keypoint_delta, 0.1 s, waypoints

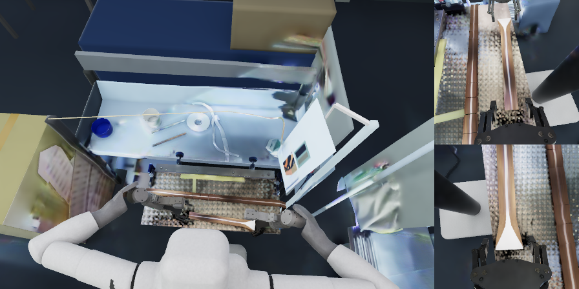R 172 1202 200, -50 86 7, 14 0 99, 71. L -124 1154 246, 74 66 -11, -14 -1 -99, 54. Camera 1229, 1 89 46, 100 -1 0

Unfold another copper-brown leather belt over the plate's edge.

R497506500507502534497502465 L501501499500499505499499496
